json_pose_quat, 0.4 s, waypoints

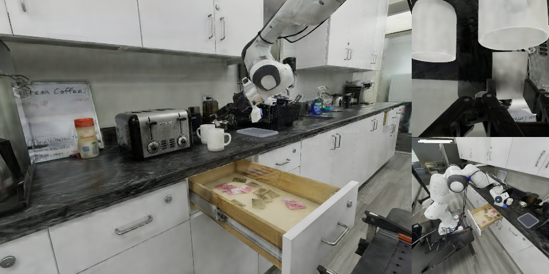R 761 -86 148, 77 43 -47, -49 87 0, 37. Camera 88 477 248, 78 -59 -21, -61 -79 -5
{"arm": {"position": [0.761, -0.086, 0.148], "rotation": [0.496, -0.218, 0.830, 0.131], "gripper": 0.037}}

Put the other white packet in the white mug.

{"arm": {"position": [0.759, -0.083, 0.111], "rotation": [0.495, -0.219, 0.830, 0.132], "gripper": 0.026}}
